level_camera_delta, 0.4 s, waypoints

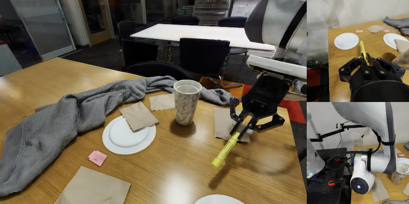R 205 309 260, -63 58 -52, -63 1 77, 17. Camera 396, -3 60 80, 100 5 0

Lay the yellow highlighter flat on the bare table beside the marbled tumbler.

R506554502492505512483
